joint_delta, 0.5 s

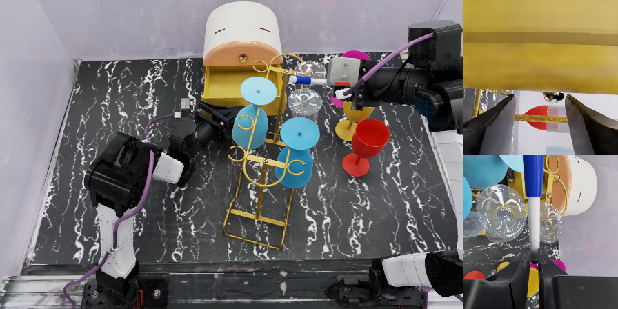R joints 11 77 107 -66 -40 -71, 300 -161 402, 50 73 -46, 75 -10 65, 9. L joints -25 117 48 65 14 -90, 436 22 122, 78 -62 -8, 7 -3 100, 53. Camera -173 23 951, 51 2 -86, -1 -100 -3

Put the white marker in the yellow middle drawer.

R612562556565559411491 L559342441320577605491
